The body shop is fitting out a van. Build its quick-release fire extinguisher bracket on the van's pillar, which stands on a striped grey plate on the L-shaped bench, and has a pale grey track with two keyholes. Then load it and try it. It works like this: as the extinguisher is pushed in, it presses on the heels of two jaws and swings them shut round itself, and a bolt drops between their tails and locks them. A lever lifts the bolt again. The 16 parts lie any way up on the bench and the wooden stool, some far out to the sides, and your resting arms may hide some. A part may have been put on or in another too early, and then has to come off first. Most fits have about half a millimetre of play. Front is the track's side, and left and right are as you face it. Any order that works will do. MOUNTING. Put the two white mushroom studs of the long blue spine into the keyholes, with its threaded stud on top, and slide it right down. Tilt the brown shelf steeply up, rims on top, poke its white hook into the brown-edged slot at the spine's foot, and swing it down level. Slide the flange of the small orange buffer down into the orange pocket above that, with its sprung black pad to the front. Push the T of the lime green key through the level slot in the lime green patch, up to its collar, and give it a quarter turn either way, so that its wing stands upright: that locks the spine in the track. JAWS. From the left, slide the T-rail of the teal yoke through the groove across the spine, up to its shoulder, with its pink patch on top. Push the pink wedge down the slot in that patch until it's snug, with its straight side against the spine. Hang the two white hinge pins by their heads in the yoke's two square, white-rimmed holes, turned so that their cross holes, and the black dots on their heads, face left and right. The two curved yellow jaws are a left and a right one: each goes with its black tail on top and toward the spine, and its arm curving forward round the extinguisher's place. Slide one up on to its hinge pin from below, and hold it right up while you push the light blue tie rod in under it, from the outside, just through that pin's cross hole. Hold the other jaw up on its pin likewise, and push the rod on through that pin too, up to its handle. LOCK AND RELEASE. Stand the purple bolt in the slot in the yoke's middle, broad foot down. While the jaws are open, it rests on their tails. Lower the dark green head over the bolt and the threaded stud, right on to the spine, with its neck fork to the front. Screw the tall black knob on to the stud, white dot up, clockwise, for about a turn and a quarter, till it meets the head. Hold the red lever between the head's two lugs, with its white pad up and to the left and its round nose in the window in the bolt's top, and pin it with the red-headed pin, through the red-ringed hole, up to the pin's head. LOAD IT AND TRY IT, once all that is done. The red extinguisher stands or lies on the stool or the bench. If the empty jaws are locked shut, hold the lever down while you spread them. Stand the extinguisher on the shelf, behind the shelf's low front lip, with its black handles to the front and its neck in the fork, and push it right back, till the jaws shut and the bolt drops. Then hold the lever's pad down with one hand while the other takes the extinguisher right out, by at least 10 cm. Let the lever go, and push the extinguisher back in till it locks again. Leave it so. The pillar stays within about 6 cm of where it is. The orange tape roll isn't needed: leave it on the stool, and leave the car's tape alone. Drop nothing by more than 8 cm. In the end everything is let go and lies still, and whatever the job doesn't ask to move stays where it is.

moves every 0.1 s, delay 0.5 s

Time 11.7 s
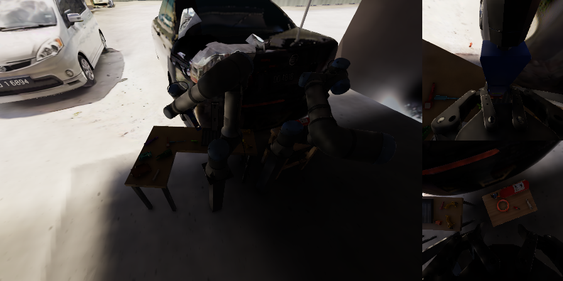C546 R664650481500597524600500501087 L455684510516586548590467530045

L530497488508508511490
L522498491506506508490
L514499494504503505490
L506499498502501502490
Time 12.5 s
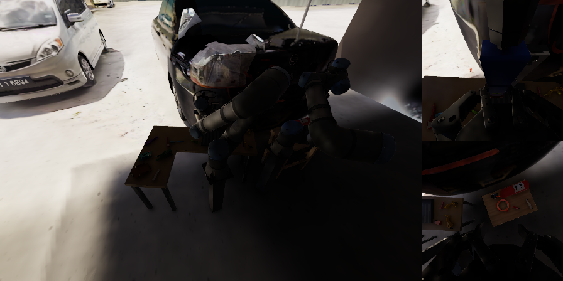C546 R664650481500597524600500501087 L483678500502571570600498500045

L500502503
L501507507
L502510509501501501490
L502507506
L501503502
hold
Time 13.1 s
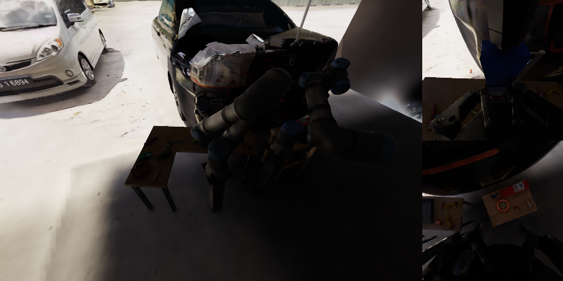C546 R664650481500597524600500501087 L484678499501571571600499499045

hold
hold
R499500504500498500500
R494500515502492499500
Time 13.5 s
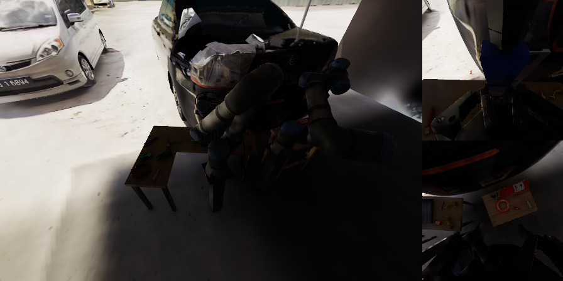C546 R664650481500597524600500501087 L484681502501570572600500499045

R486500532505483499500
R476500547508474499500
R466501559510467499500
R453501566512460499500
R440501570514455498500
R427501568516451498500
R415501562519448498500
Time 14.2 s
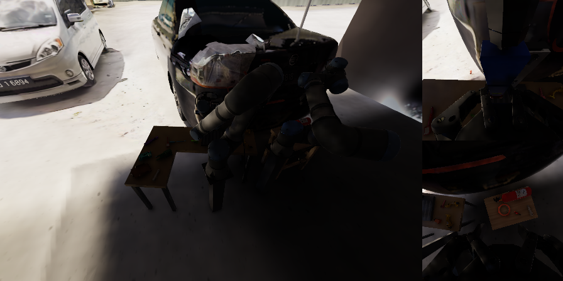C546 R661650488498596527599498514087 L484681502501570572600500498045

R406501552521447498500
R399501540522446498500
R397500527523448499500
R399500513523450500500
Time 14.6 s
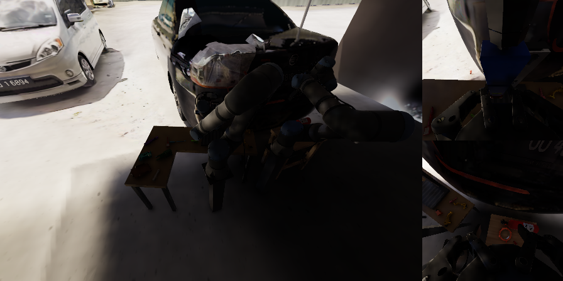C546 R643650512483591537580491560087 L484681502501570572600500498045

R405499501523454501500
R414500492522459501500
R426500486520465502500
R440500483516471502500
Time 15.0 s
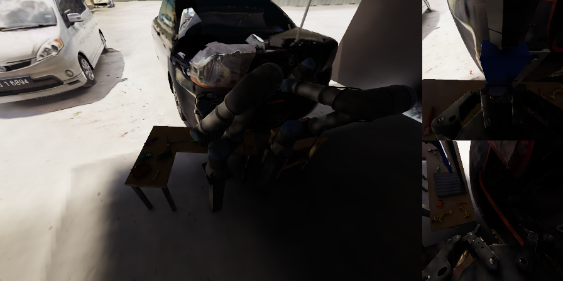C546 R609650530458581540526468591087 L484681502501570571600500498045

R455499484512478502500
R473499489508486502500
R489500495504494501500
R498501498
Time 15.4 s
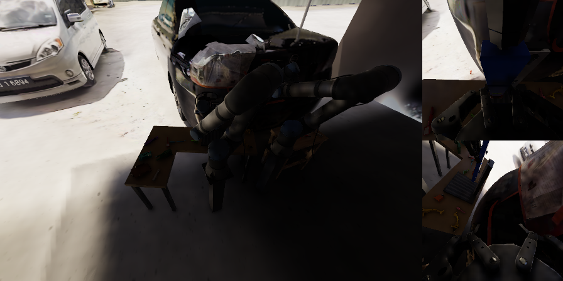C546 R572650530434569530473440576087 L484681502501570571600500498045

hold
hold
hold
hold
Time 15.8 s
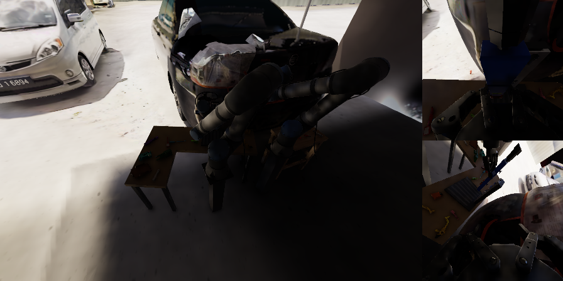C546 R560650526427564524460432561087 L484681502501570571600500498045

R495500501502498500500
R483504502507492500500
R466509503514484499500
R451514502521477499500
R442518498526473499500
R439522493528472500500
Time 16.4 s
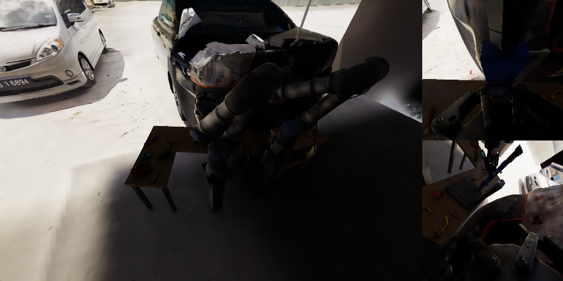C546 R560650526427564524460431561087 L484681502501570571600500498045

R441524488528473501500
R448523485526476502500
R459520485521480502500
R475514489513487501500
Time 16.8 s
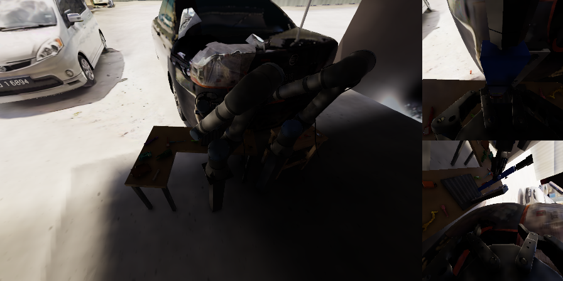C546 R547653526423560520449422537087 L484681502501570571600500498045

R489507494506494500500
R497501498
hold
hold
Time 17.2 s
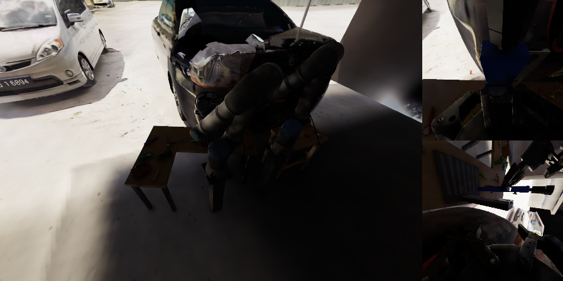C546 R527661522416553513445417491087 L484681502501570571600500498045

hold
L506500500
L512501500
L516501501
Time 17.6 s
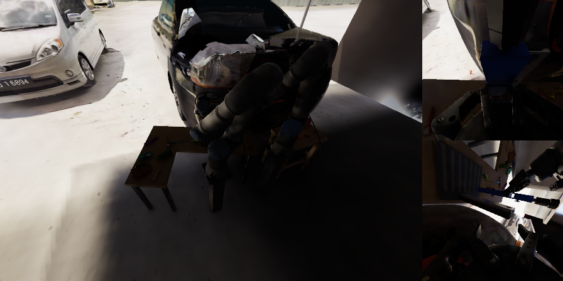C546 R522664520415552511447418480087 L484681502501570571600500498045

L515501501
L515500501
L513500501499500500490
L512500501
L510500501
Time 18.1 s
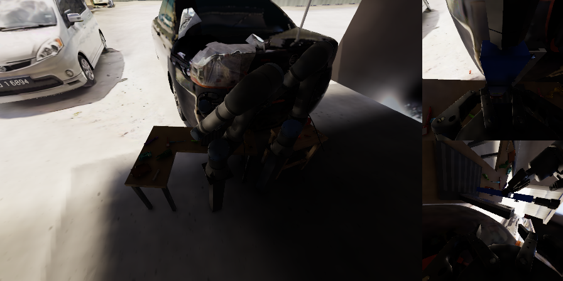C546 R522664519415552511447418480087 L487681502501570571600500498045

L509500501
L508500501
L508500501
L507500500
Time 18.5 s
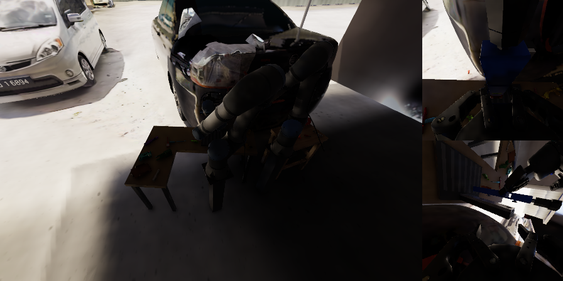C546 R522664519415552511447418479087 L493681502502570571600500498045

L506500500
L505500500
L505500501
L505500500
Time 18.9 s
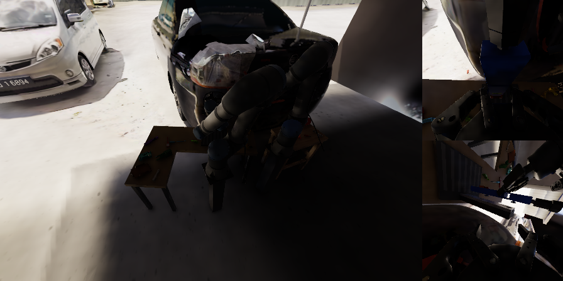C546 R522664520415552511447418479087 L496682502501571571600500498045

L504500500
L503500500
L503500501
L503500501
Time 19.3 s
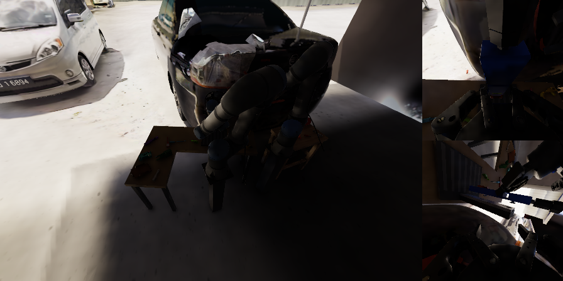C546 R522664520415552511447418479087 L498682502502571571600500498045

L503500500
L502499500
L502499500
L502499501
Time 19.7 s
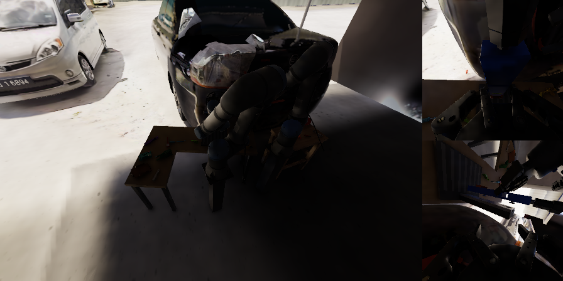C546 R522664520415552511447418479087 L500682503502571571600500498045

L502499501
L502499501
L502499501
L502499501
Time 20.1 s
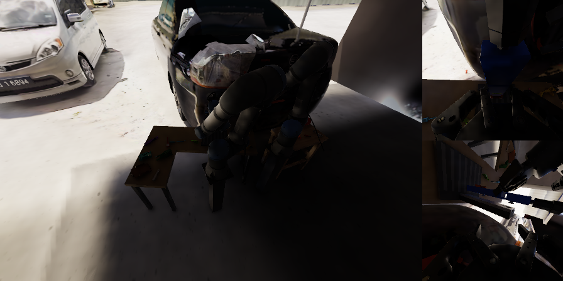C546 R522664520415552511447418479087 L501682502502571571600499498045

L502499501
hold
hold
hold
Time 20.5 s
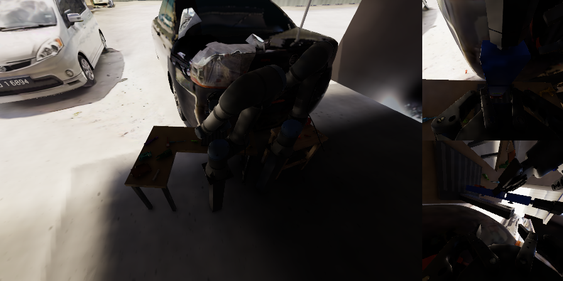C546 R522664520415552511447418479087 L502682503502571571600499498045

hold
hold
hold
hold
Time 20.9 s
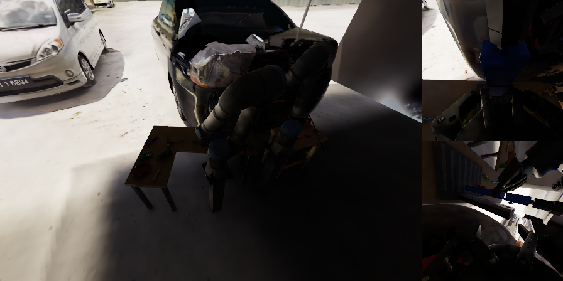C546 R522664520415552511447418479087 L503682503502571571600499498045

L500500501
L500500502
L500500503
L500500503
L500500502
L501500502
L500500502
L500500503
L500500503
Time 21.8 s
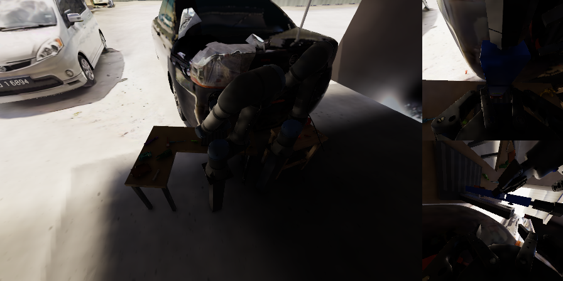C546 R522664520415552511447418479087 L503682504501571571600500498045

L501500503
L501500502
L500500502
L500500502
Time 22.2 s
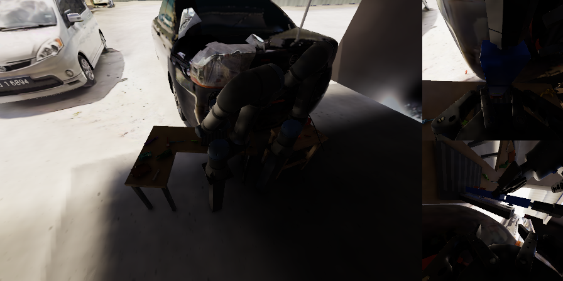C546 R522664520415552511447418479087 L503682504501571571600500498045

L500500502
L500500502
L500500502
L501500502
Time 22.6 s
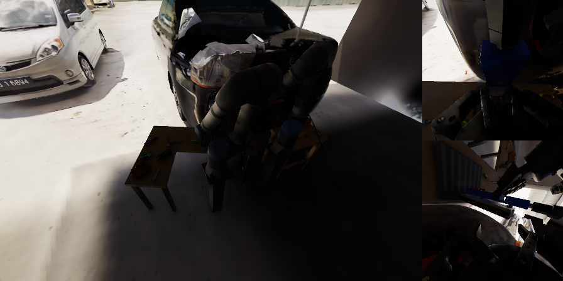C546 R522664520415552511447418479087 L503682505501571571600500498045

L501500503
L500500503
L500500503
hold
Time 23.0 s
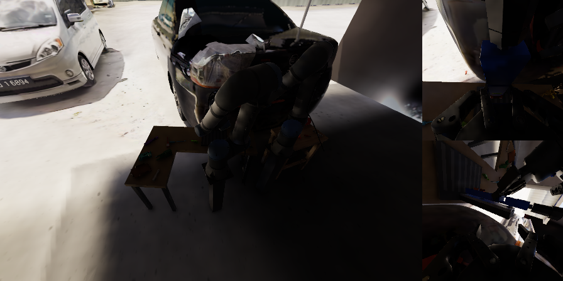C546 R522664520415552511447418479087 L503682506501571571600500498045

L500500502
hold
L500500502
L500500502
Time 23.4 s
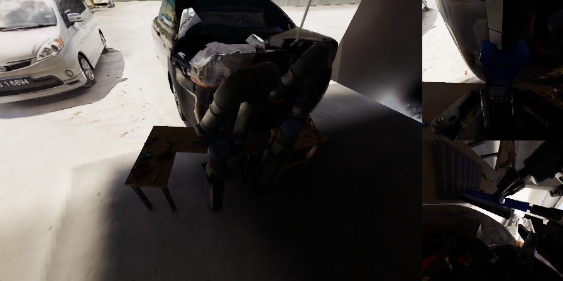C546 R522664520415552511447418479087 L503682507501571571600500498045

L500500503
hold
hold
L500500500
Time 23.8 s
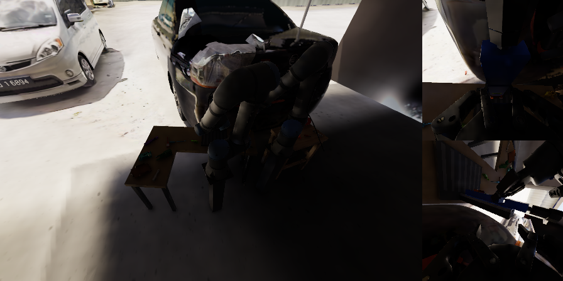C546 R522664520415552511447418479087 L503682508501571571600500498045

hold
L500500499
L500500498
hold
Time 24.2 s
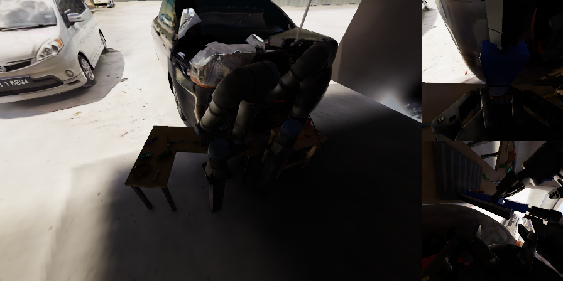C546 R522664520415552511447418479087 L503682508501571571600500498045

hold
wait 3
L500501500
L500502501
L500503502
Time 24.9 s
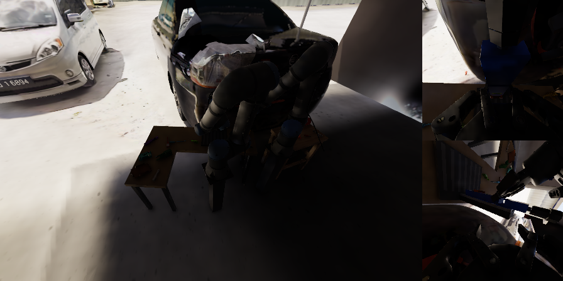C546 R522664520415552511447418479087 L503682508501571571600500498045

L500503502
L500504502
L500504502
L500504501
L500506503
L500500500
L500500500
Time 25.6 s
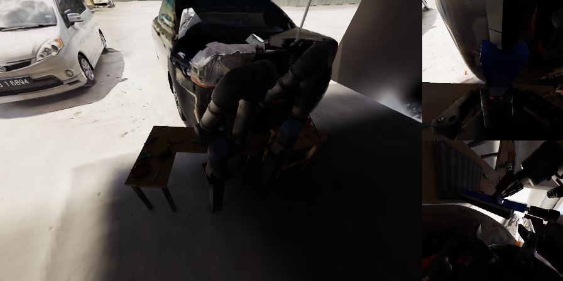C546 R522664520415552511447418479087 L503683508501571571600500498045

L500503502
L500505502
hold
hold
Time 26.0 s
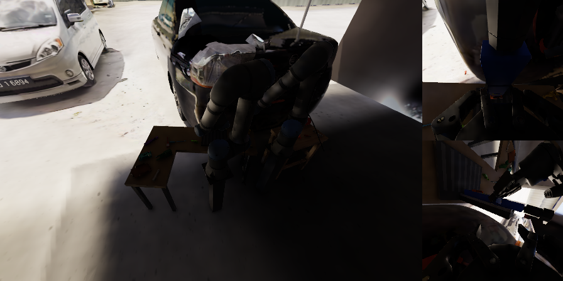C546 R522664520415552511447418479087 L503684508501571571600500498045

hold
L500500501
L500501501
L500502501
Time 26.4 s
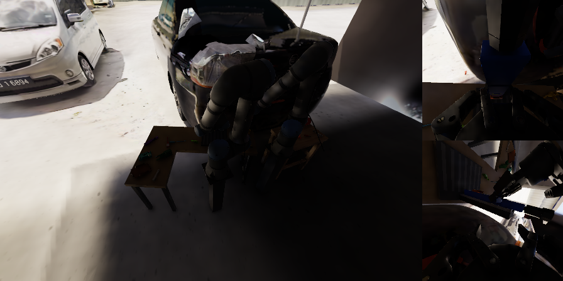C546 R522664520415552511447418479087 L503685508501571571600500498045

L500500500
L500500500
L500499499
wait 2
L500501500
L500502501
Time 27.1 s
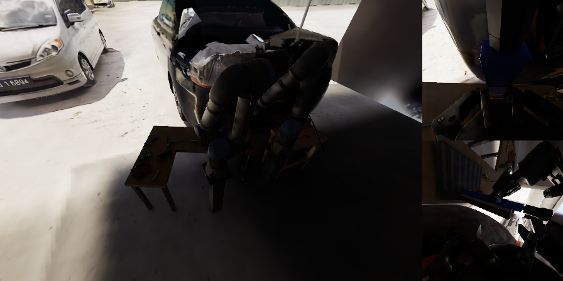C546 R522664520415552511447418479087 L503685508501571571600500498045

L500504501
L500505502
L500505502502500500490
L500500500500500500490
L500500500
hold
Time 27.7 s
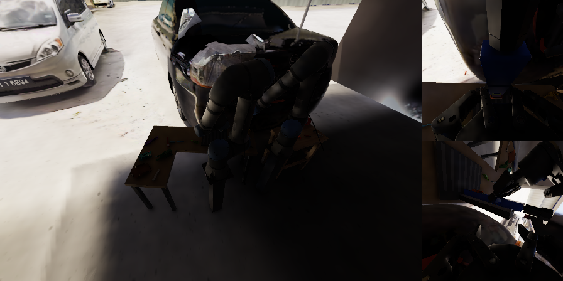C546 R522664520415552511447418479087 L503686508501571571600500498045

hold
hold
L500498498
hold
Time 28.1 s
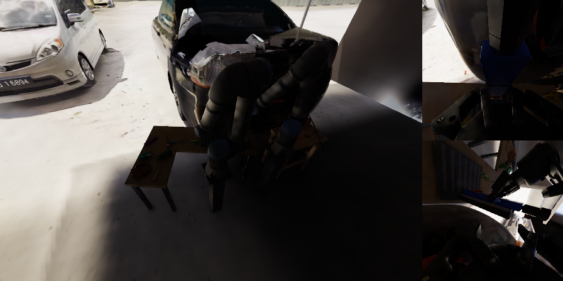C546 R522664520415552511447418479087 L503686508501571571600500498045

hold
hold
hold
hold
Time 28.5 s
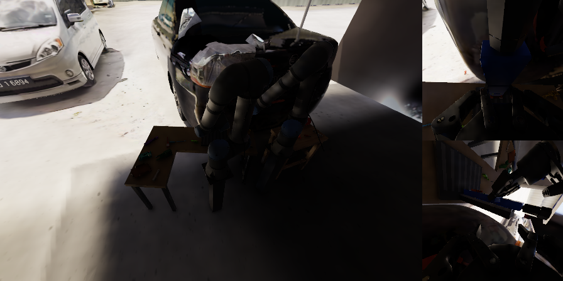C546 R522664520415552511447418479087 L503686508502571571600500498045

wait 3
L500501500
L500503501
L500503501
L500504501
L500505501500500499490
L500506501
L500506499502502499490
L500500500500500500490
L500500500
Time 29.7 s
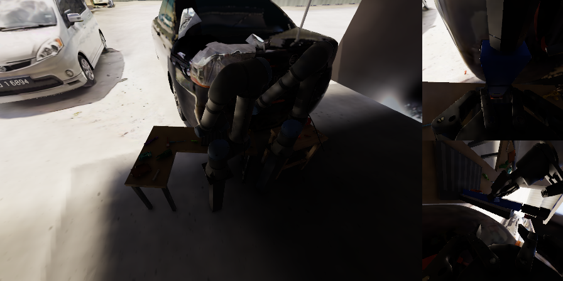C546 R522664520415552511447418479087 L503687508501571571600500498045

L500497499
L500498501
L500497500
hold
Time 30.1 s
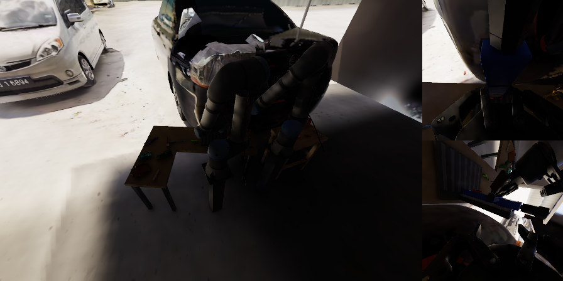C546 R522664520415552511447418479087 L503688508503570572600499497045

hold
L500502501
L500503502
L500504501
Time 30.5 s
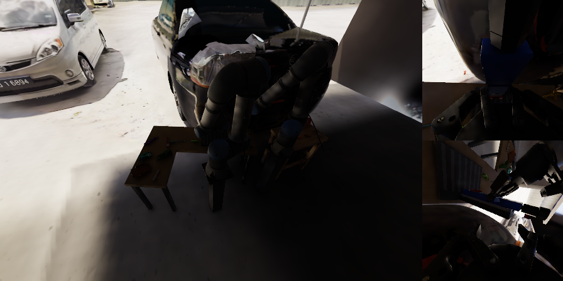C546 R522664520415552511447418479087 L503687508502570571600499498045

L500500500
L500500500
L500501501
hold
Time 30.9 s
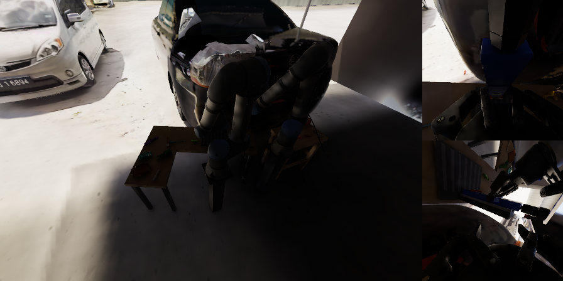C546 R522664520415552511447418479087 L503688508502571571600499498045

hold
hold
hold
L500500500500500500525
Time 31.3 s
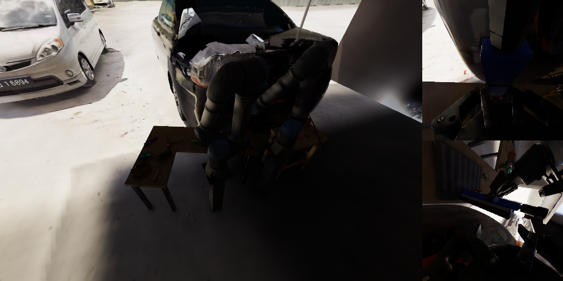C546 R522664520415552511447418479087 L503688508502570571600499498045

L500500500500500500525
L500500500500500500525
L500500500500500500520
L500500500500500500506
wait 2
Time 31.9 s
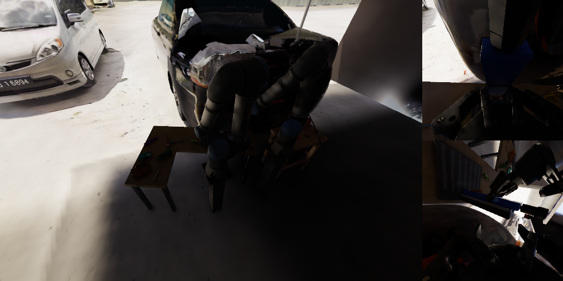C546 R522664520415552511447418479087 L503688508502570571600499498048

hold
hold
hold
hold
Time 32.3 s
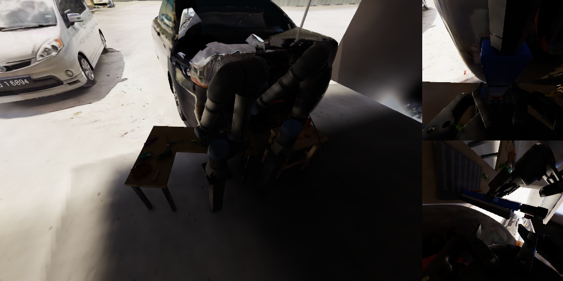C546 R522664520415552511447418479087 L503688508502570571600499498070

hold
L500490496
L500480492
L499472489
L499472489
L499472489
L499472488
L499482493
L499492497
hold
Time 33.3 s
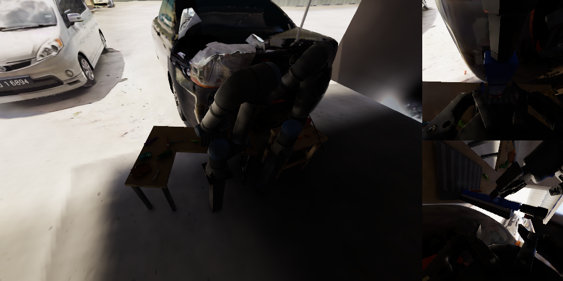C546 R522664520415552511447418479087 L503681506502571571600499498070

hold
hold
L495500497499498499500
L482501488498493497500
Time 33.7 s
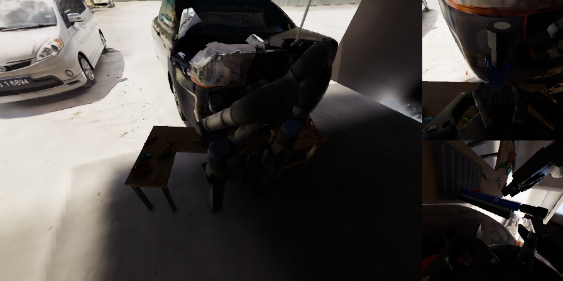C546 R522664520415552511447418479087 L503673502502570571600499498070

L469502478497486494500
L462503471496482492500
L467504471496483492500
L478504479497488494500
L491503490499494497500
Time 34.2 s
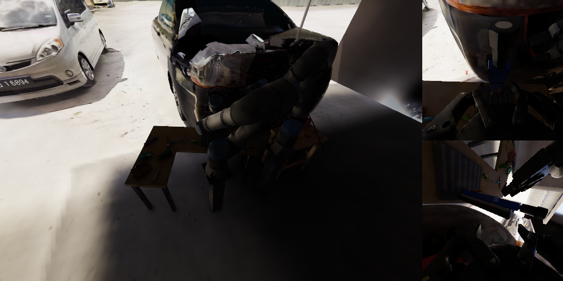C546 R522664520415552511447418479087 L502673502501571570600498500070

L498501497
hold
hold
hold
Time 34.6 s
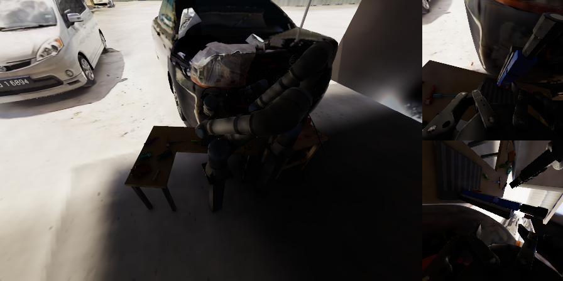C546 R522664520415552511447418479087 L490674492494574567598490520070

hold
L494502500499498499500
L475503499497491496500
L447505495494481491500
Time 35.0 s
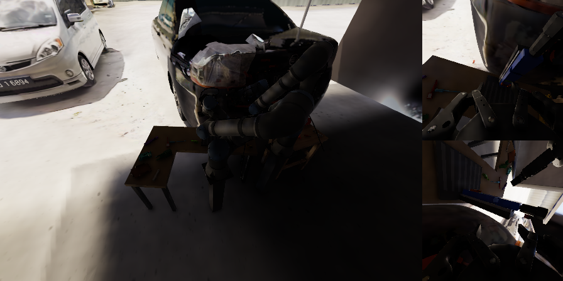C546 R522664520415552511447418479087 L488674491493575566597488523070

L419508489491471486500
L398515478489462482500
L382522464487455480500
L373529446487450478500
L371536428487447476500
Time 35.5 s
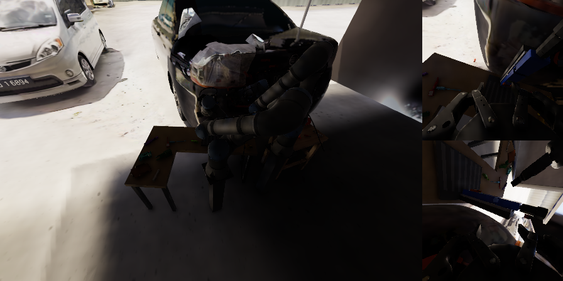C546 R522664520415552511447418479087 L483675490491576564594486530070

L376543410488446476500
L424529437492465485500
L434532429492466486500
L437539416492463484500
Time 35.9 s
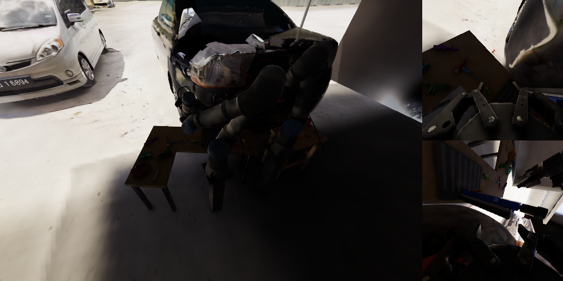C546 R522664520415552511447418479087 L446681481483587546564475572070

L423554384490452480500
L444552391491457482500
L462545405492464485500
L476536426494473488500
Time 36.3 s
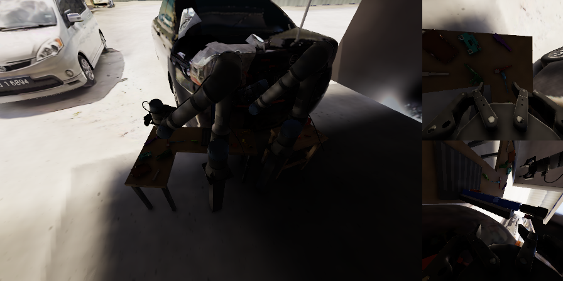C546 R522664520415552511447418479087 L408693454486596524507477597070

L488523454497484493500
L495510480499493497500
L499502495
hold
